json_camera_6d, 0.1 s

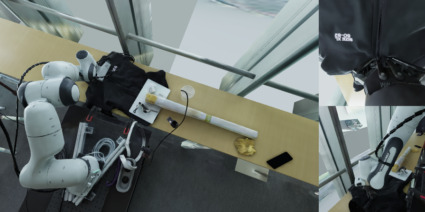R -462 -218 1335, -2 26 97, -36 90 -25, 15. Camera 1270, 0 -26 -96
{"arm": {"position": [-0.462, -0.218, 1.335], "rotation": [0.932, 0.355, -0.073, -0.361, 0.900, -0.245], "gripper": 0.015}}

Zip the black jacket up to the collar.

{"arm": {"position": [-0.502, -0.236, 1.338], "rotation": [0.927, 0.363, -0.092, -0.374, 0.892, -0.252], "gripper": 0.000}}
